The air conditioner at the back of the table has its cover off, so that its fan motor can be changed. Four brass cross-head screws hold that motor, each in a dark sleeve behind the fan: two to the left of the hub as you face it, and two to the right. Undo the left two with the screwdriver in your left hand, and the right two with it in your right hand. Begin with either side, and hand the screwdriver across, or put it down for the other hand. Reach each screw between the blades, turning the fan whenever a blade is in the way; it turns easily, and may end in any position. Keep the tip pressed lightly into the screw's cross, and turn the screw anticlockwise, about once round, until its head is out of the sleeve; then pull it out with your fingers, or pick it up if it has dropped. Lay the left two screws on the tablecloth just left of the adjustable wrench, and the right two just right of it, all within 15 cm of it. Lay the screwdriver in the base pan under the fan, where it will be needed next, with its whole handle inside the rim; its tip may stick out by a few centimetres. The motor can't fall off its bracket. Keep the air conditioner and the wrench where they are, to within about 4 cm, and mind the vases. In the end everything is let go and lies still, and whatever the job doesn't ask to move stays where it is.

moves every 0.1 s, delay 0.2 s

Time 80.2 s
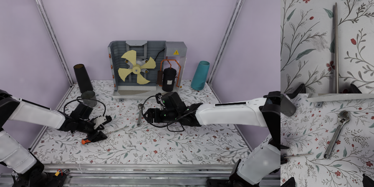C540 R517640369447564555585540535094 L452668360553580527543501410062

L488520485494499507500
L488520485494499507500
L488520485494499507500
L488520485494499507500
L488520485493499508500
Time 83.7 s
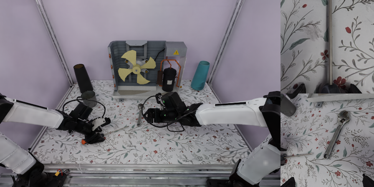C540 R517640369447564555585540535094 L449668356548585522542500409062

L496500495
L496500496
L497500498
L497500499
L498500499
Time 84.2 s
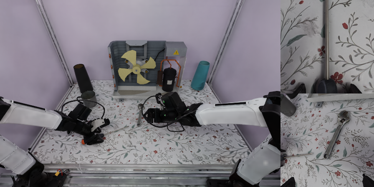C540 R517640369447564555585540535094 L448668355548585521541500409062

L498500499
L498500499
L498500499
hold
hold
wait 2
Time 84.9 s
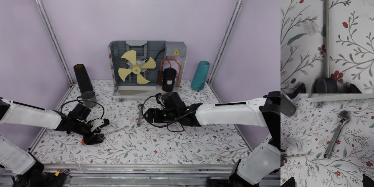C540 R517640369447564555585540535094 L448668355548585521541500409062

R500500500500500500487 L500500500500499499460
R500500500500500500486 L500500500500499499460
R500500500500500500491 L500500500500499499460
L501500500499500500475
L501500499499500500476
L501500499499500500476
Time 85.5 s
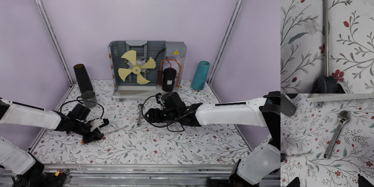C540 R517640369447564555585540535081 L447668355548585522541500409025

L502485500
L502471500
L506461504498497496490
L513453512499495491490
L523453523499491484490
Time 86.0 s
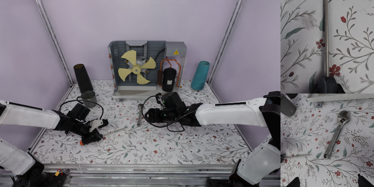C540 R517640369447564555585540535081 L446667353546587518542497409025

L529455528499489478490
L533458531498487475490
L535459532498486473490
L539457536499486471490
L541455539499486469490
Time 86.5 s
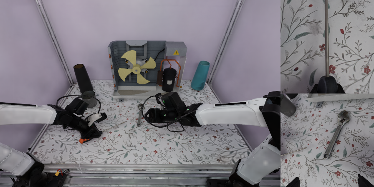C540 R517640369447564555585540535081 L448660354551584515553483417025

L542453541500486469490
L542450542501486468490
R496496498501505507500 L541448542502485468490
R491493497501509513500 L541447542502485468490
R488489497502514519500 L540447541502485468490
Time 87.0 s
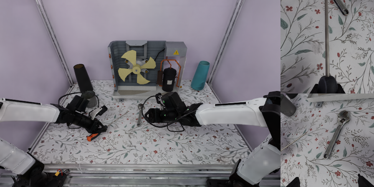C540 R517640369447564555585540535081 L455656359565574517563460433024

R483479499504517524500 L539448539502486469490
R482472503506519527500 L538447537502486469490
R483469505507520529500 L537446535502486469490
R484468505507521530500 L538446533502487468490
R485469505506522530500 L538446531502487469490
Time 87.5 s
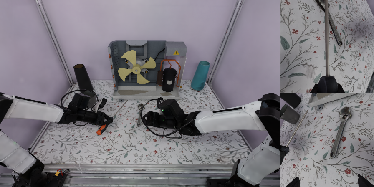C540 R514641365445556561581554524081 L463650369576559528564439454024

R485472505506522530500 L536446531503486469490
R487474505505522529500 L535445531503485470490
R489475505505522529500 L533443532504484469490
R490474505505522529500 L532442533504483469490
R491473504505522530500 L531439534504482469490
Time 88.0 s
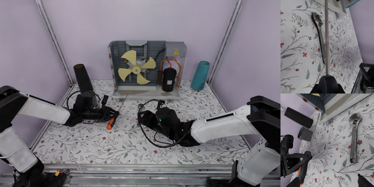C540 R507636364445538575567574511081 L472645376582544537554420475024

R491473503505522530500 L531435535505482468490
R494474505504518524500 L526436530508486473490
R493471505504518525500 L526433531509486472490
R491467506505518527500 L525433530508485472490
R487467504505520529500 L528433531507484470490
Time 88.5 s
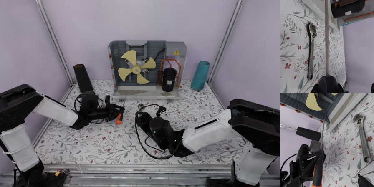C540 R503634362454524585549587502081 L479642382581533549541409495024

R486471501505520530500 L529432530506483469490
R489472502505521530500 L528431530505482468490
R492472504505521530500 L526430530504481467490
R493474511504520528500 L519435525507485472490
R491475516504517525500 L512441518509489477490
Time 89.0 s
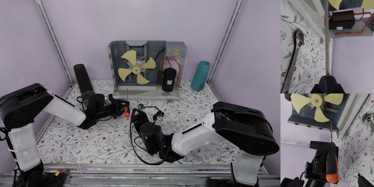C540 R498629361467510594525597498081 L487637389575523562523403508024

R491479529503513519500 L506447513511493482490
R492485538502508513500 L506449510512496485490
R496489531501505508500 L508450508513498486490
R497491533501503505500 L509451507514498487490
R493491528501500503500 L508453506514499488490
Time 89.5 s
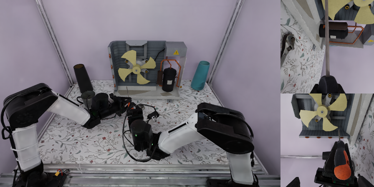C540 R494624368480501598504600499081 L488633393570518569511402514024

R489491528501499503500 L506462503511500490490
R490494522 L503474500508500493490
R492495520 L501483500506500495490
R492496517 L500488499504500497490
R491495516 L500493499503500498490
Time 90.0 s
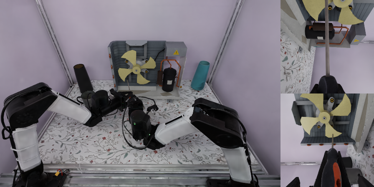C540 R494622378484499599500600500081 L491624395570505571502400505024

R492495516 L500497499
R493495515
R493496514 L500502499
R493496514 L500503500
R494496514 L500503500
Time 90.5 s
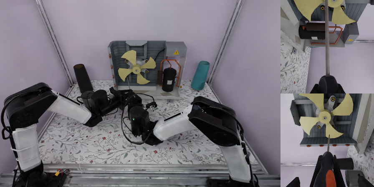C540 R492621382483500599500600500081 L491621395570500571499400501024

R494497511 L500503500
R495497508 L500503500
R495497505 L500503500
R495497505 L500503500
R495496505 L500503500
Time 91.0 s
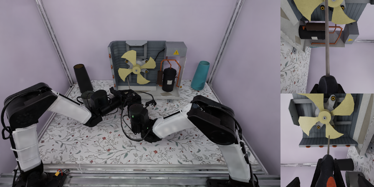C540 R492621385483500599500600500081 L491621395570500571499400501024

R496496505 L500503500
R496497504 L500503500
R499498503 L500503500
L500503500
L500503500
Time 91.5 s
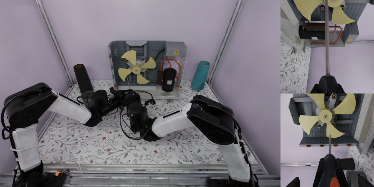C540 R491620386482500598500600500081 L491621395570500571499400501024

L500502500
hold
hold
hold
hold
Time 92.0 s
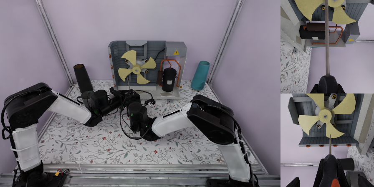C540 R491620386482500598500600500081 L491621395570501571500400501024

hold
R498500499500500500460
R495500499500500500460
R495500499500500500460
R495497498500499501460
R496498497500499500464 L501500498
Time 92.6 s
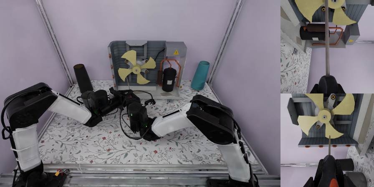C540 R491621386483500599500600500039 L490621395569501572500400501024

R496498497500499500473 L501500498
R496498497500498500473 L501500498
R496498497500499500473 L501500498
R496498498 L501500498
R497498498 L501500498
R498498500 L502500498
R499498500 L502500498
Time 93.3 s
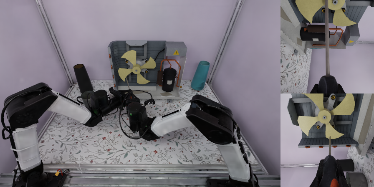C540 R490621387484501599500600499028 L490621395568501573500400502024

R499498499 L502500498
R499498499 L502500498
R499498499 L502500498
R499498499 L502500498
R499498499 L502500498
R499498499 L502500498
L501500498
L501500498
R499498500 L501500498500502500536
L501500498500501500536
L501500498500501500534
L498501502
